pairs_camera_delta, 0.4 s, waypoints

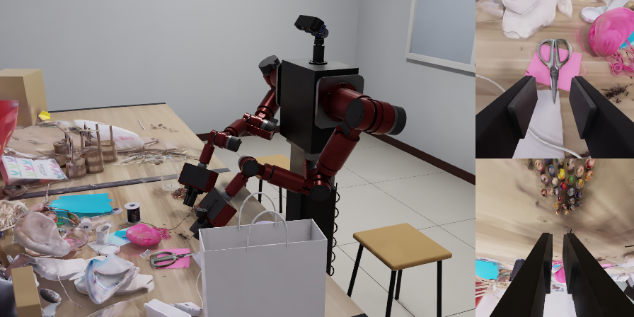R -191 173 1902, -34 94 -9, 77 22 -60, 11. L -134 241 1592, -64 77 3, -35 -32 88, 34. Camera 857, 0 -94 -34

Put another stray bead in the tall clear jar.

R: position x=+0 y=+23 z=+8 grip=-1 | L: position x=+0 y=+0 z=-1 rotation rx=+0.1 ry=+0.7 rz=+0.0 grip=-1
